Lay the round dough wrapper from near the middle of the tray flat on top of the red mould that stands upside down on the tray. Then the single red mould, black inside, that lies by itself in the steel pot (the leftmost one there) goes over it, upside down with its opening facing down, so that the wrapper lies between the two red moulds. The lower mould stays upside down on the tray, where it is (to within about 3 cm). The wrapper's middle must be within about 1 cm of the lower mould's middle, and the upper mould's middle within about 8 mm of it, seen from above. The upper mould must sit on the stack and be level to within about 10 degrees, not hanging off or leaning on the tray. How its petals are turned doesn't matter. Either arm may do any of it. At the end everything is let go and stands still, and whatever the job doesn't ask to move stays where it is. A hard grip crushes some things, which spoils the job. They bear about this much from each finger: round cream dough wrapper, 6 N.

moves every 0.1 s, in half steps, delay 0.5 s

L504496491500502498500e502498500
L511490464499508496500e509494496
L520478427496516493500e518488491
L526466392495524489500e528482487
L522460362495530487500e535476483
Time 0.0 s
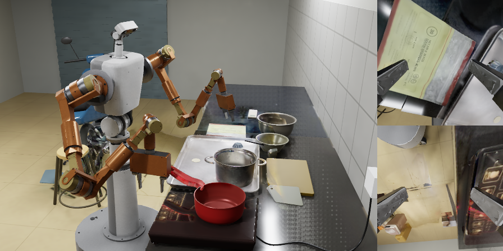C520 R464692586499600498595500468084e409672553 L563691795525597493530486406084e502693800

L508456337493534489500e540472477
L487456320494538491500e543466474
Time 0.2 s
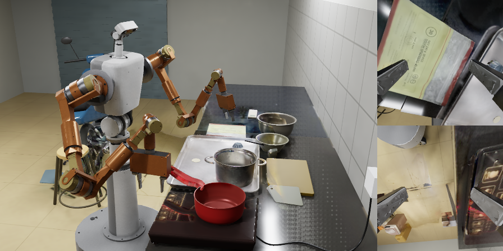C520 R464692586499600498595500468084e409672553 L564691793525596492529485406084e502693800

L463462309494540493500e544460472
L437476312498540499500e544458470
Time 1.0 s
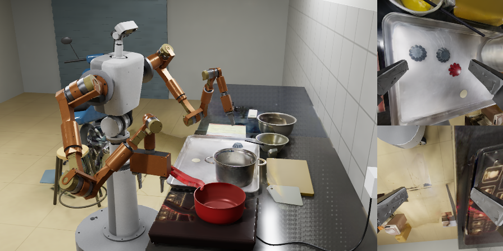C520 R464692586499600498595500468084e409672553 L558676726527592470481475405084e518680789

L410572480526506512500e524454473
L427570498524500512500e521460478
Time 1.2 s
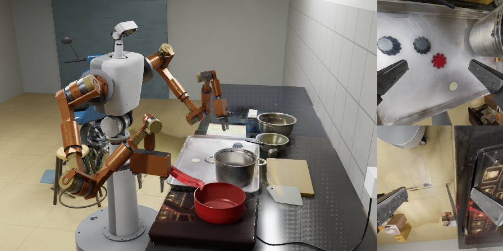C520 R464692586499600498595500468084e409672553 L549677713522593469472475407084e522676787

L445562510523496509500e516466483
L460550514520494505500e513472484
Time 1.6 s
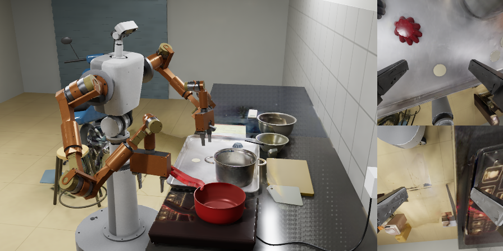C520 R464692586499600498595500468084e409672553 L524689696508598480461484409084e529665780

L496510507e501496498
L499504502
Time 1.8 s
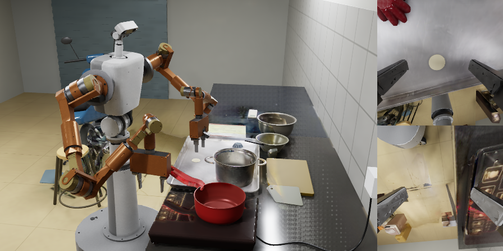C520 R464692586499600498595500468084e409672553 L514698695502600491462492408084e532660777

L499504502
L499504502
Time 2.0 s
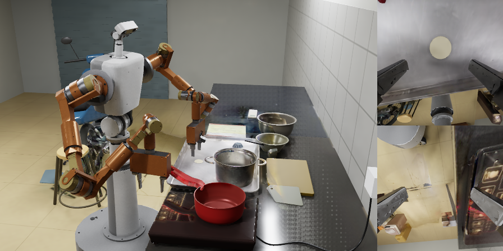C520 R464692586499600498595500468084e409672553 L510702696501600496464497407084e533657775

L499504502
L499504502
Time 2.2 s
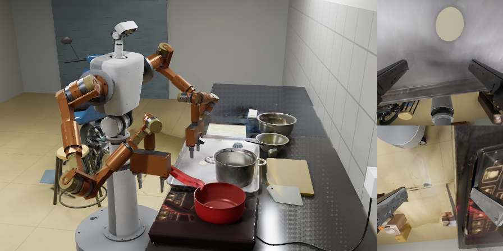C520 R464692586499600498595500468084e409672553 L509704697500600499465499406084e533656775

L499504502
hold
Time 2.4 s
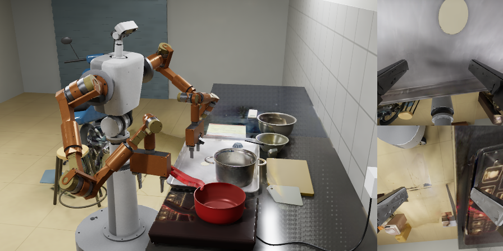C520 R464692586499600498595500468084e409672553 L509704697500600499465499406084e533656775

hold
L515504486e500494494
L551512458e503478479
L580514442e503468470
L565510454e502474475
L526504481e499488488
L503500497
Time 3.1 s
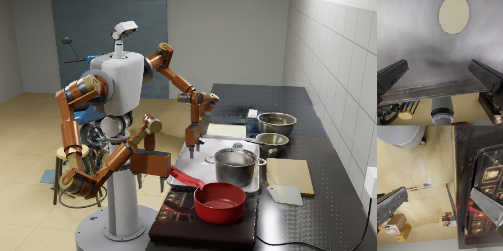C520 R464692586499600498595500468084e409672553 L509704698500600500465500406084e533656775

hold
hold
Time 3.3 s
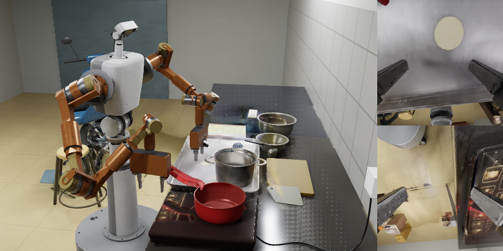C520 R464692586499600498595500468084e409672553 L514706694500600500465500406084e534654773

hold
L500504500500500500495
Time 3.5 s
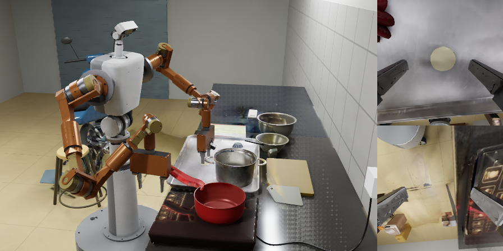C520 R464692586499600498595500468084e409672553 L522707688500600500466500406084e534651770

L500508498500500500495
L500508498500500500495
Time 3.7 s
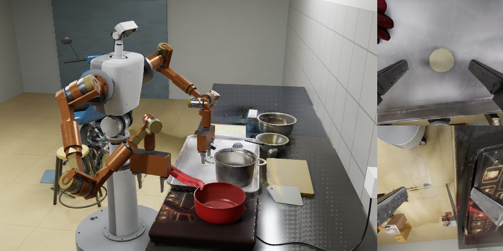C520 R464692586499600498595500468084e409672553 L523707688500600500466500406084e534650770

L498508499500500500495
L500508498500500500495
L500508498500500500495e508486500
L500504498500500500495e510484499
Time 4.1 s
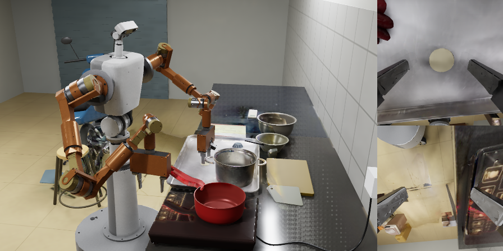C520 R464692586499600498595500468084e409672553 L522707688500600500466500406081e534650770

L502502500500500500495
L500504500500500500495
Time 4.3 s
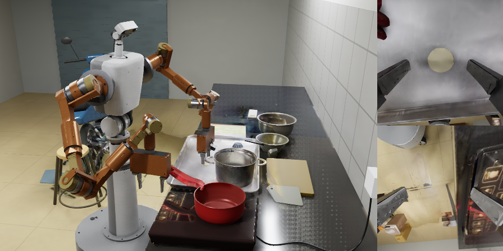C520 R464692586499600498595500468084e409672553 L522708687500600500465500406077e534651770

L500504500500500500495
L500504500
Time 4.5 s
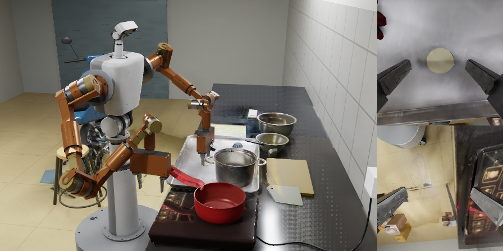C520 R464692586499600498595500468084e409672553 L521710687500600500465500406074e534651770

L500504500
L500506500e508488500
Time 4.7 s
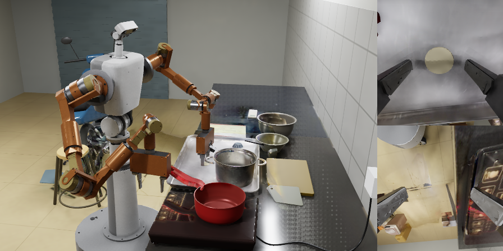C520 R464692586499600498595500468084e409672553 L521710687500600500465500406071e534649770

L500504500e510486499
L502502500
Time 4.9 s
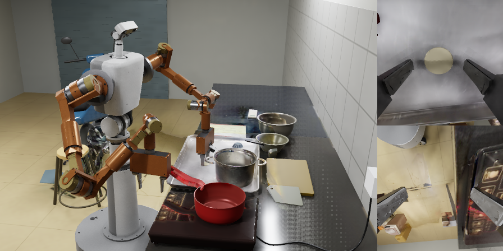C520 R464692586499600498595500468084e409672553 L521710687500600500465500406068e534649770

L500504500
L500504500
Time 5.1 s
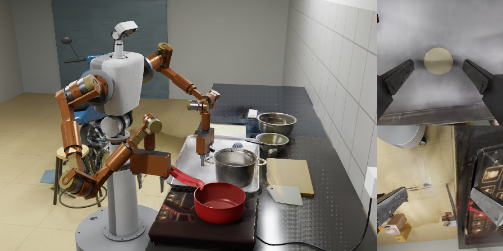C520 R464692586499600498595500468084e409672553 L521711687500600500465500406066e534649770

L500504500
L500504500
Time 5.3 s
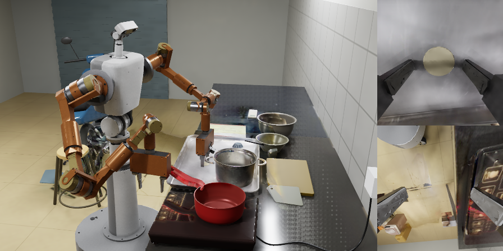C520 R464692586499600498595500468084e409672553 L521712687499600500465500406066e535649770

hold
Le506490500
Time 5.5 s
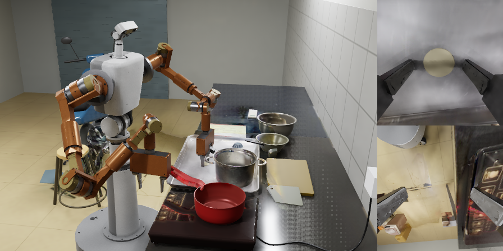C520 R464692586499600498595500468084e409672553 L521712687500600500465500406066e535648770

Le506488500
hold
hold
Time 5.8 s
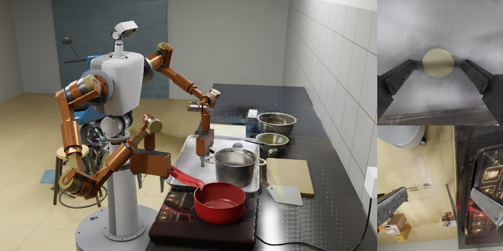C520 R464692586499600498595500468084e409672553 L521712687500600500465500406066e535648770

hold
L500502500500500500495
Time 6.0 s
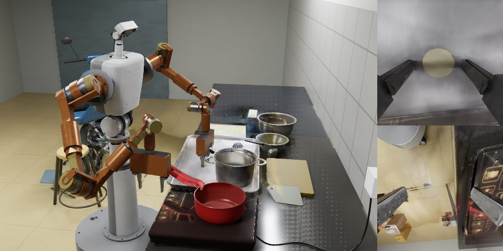C520 R464692586499600498595500468084e409672553 L521712687500600500465500406066e535648770

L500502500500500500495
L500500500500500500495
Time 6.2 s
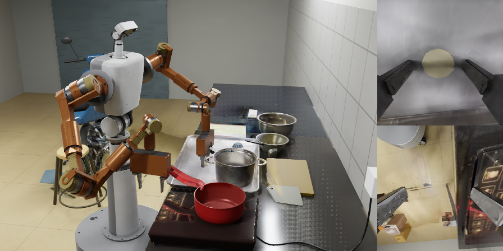C520 R464692586499600498595500468084e409672553 L521713687500600500465500406066e536647770

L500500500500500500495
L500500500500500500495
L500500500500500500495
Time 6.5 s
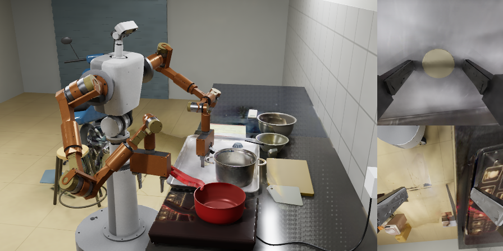C520 R464692586499600498595500468084e409672553 L521713687500600500465500406065e536647770

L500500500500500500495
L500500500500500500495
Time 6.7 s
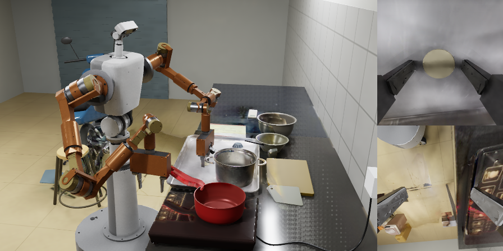C520 R464692586499600498595500468084e409672553 L522713687500600500465500406063e536647770

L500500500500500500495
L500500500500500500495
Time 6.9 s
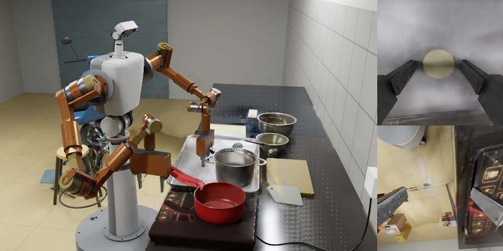C520 R464692586499600498595500468084e409672553 L522713687500600500465500406058e536647770

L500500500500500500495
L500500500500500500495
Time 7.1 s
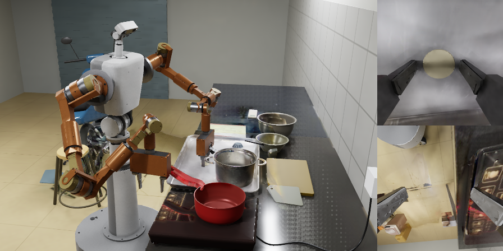C520 R464692586499600498595500468084e409672553 L522713687500600500465500406055e536647770

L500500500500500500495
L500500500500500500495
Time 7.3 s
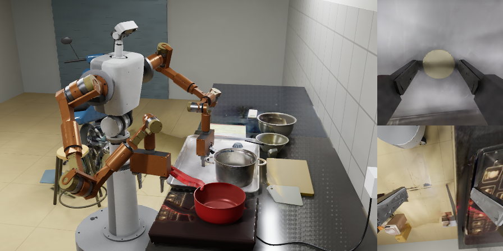C520 R464692586499600498595500468084e409672553 L522713687500600500465500406052e536647770

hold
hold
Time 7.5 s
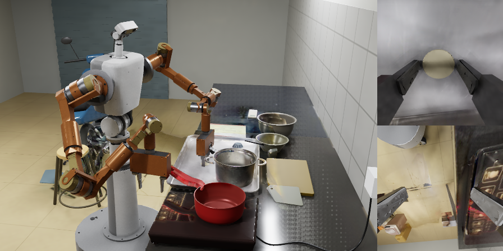C520 R464692586499600498595500468084e409672553 L522713687500600500465500406049e536647770

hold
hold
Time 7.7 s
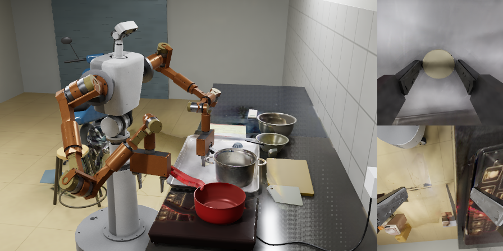C520 R464692586499600498595500468084e409672553 L522713687500600500465500406045e536647770

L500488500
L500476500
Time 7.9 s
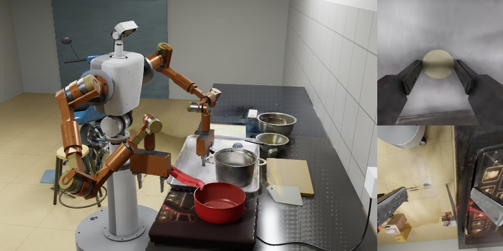C520 R464692586499600498595500468084e409672553 L522713687500600500465500406043e536647770

L500474500
L500472500
L500472500
L502472500
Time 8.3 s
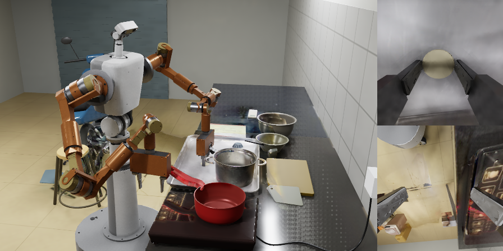C520 R464692586499600498595500468084e409672553 L521713687500600500465500406043e536647770

L502484500
L500496500e506488499
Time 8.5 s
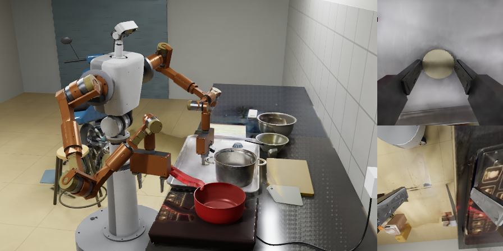C520 R464692586499600498595500468084e409672553 L521710687500600500465500406043e537646770

Le504490499
hold
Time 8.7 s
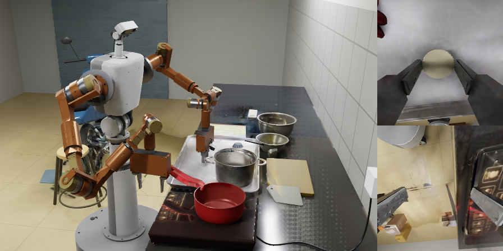C520 R464692586499600498595500468084e409672553 L521707687500600500465500406043e537644769

hold
hold
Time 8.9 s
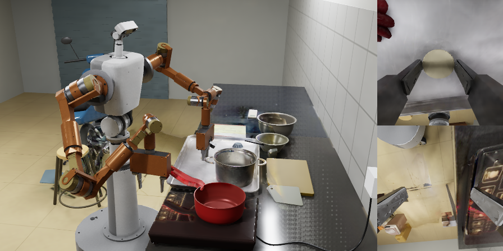C520 R464692586499600498595500468084e409672553 L522704687500600500465500406043e538643769

L525500541e514520540
L571498624e535558619
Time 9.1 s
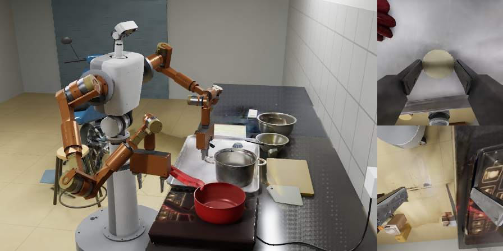C520 R464692586499600498595500468084e409672553 L521704687500600500465500406043e538642769

L581498646e533562638
L543502578e514530571
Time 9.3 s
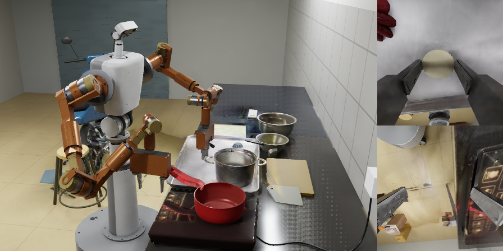C520 R464692586499600498595500468084e409672553 L521704687500600500465500406043e539642770

L508502515
hold
hold
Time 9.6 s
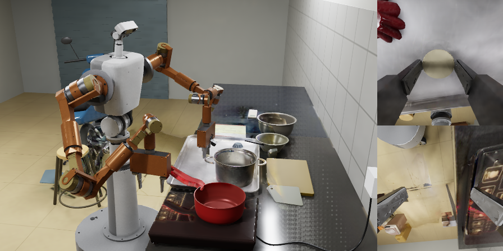C520 R464692586499600498595500468084e409672553 L523703690500600499464499407043e540643772

hold
L509502496
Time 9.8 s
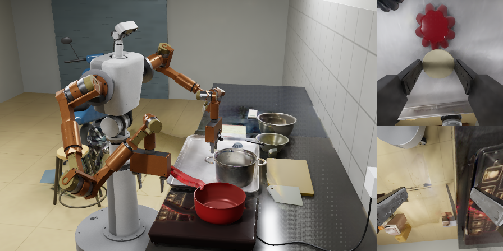C520 R464692586499600498595500468084e409672553 L533704707500600501466501406043e544651788

L518502491
L522502490
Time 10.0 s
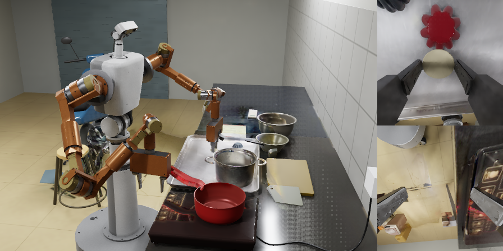C520 R464692586499600498595500468084e409672553 L534704709500600500466500406043e544651790

L520502491
L520502491
L522502490
L520502491
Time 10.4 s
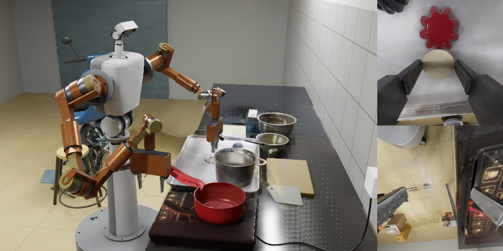C520 R464692586499600498595500468084e409672553 L535704708500600500465500406043e544651790

L520502491
L511502495
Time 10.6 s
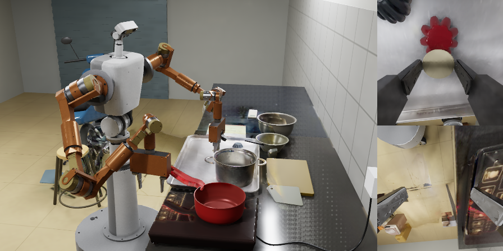C520 R464692586499600498595500468084e409672553 L538704707500600500465500406043e544650789

L508504498
L509508496
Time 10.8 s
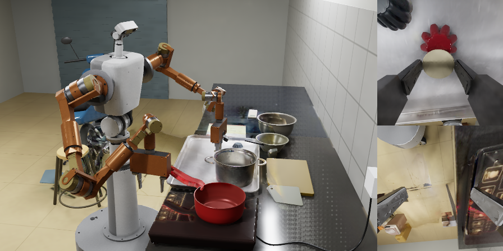C520 R464692586499600498595500468084e409672553 L540704706500600500465500406043e544650789

L506512499
L502512500
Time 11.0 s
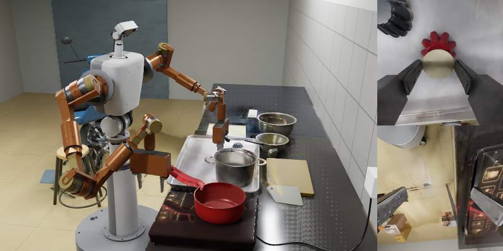C520 R464692586499600498595500468084e409672553 L542704705500600500465500406043e545649788

L500508500500500500518
L500502500500500500518
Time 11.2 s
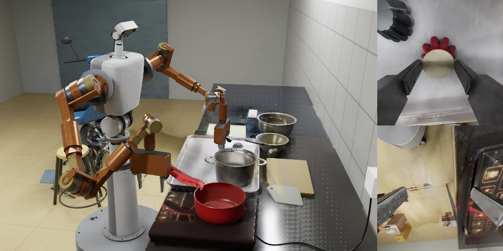C520 R464692586499600498595500468084e409672553 L543705705500600500466500406043e545649788

hold
hold
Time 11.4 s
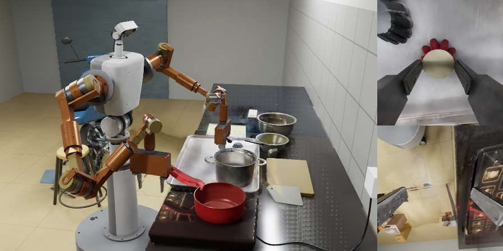C520 R464692586499600498595500468084e409672553 L544706704500600500465500406043e545649787

hold
hold
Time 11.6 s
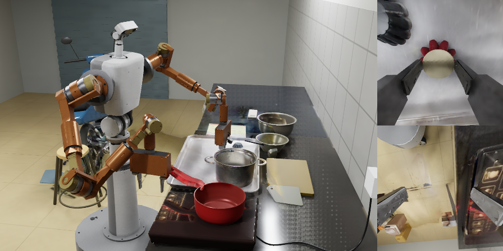C520 R464692586499600498595500468084e409672553 L544706704500600500465500406050e544649787

L500490500500500500507
L500480500500500500507
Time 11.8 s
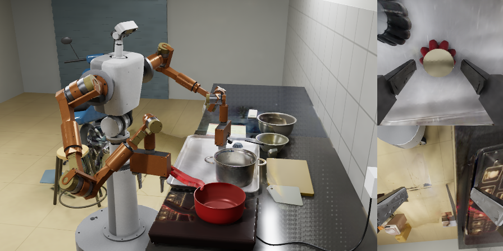C520 R464692586499600498595500468084e409672553 L544707704500600500465500406061e544649787

L500478500500500500510
L500476500500500500509
L500476500500500500510
L500478500500498500508
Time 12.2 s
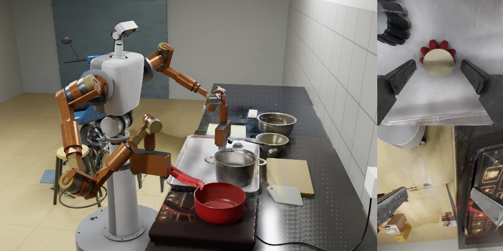C520 R464692586499600498595500468084e409672553 L545707704500600500465500406063e544649787

L500488500
hold
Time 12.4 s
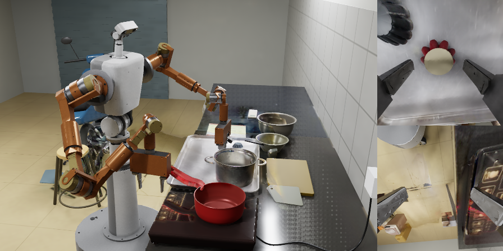C520 R464692586499600498595500468084e409672553 L544705704500600500465500406071e545648787

hold
hold
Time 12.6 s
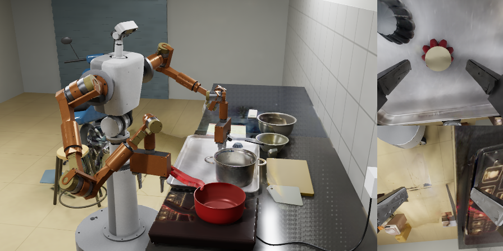C520 R464692586499600498595500468084e409672553 L544702704500600500465500406079e545647787

L493500496497502503500e498504500
L470500487491506513500e493516506
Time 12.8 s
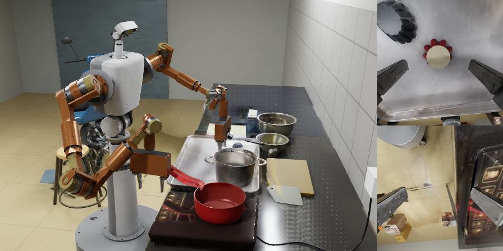C520 R464692586499600498595500468084e409672553 L544700704500600500466500406084e546646786

L444498475482512527500e486532512
L423492466473516538500e480548520
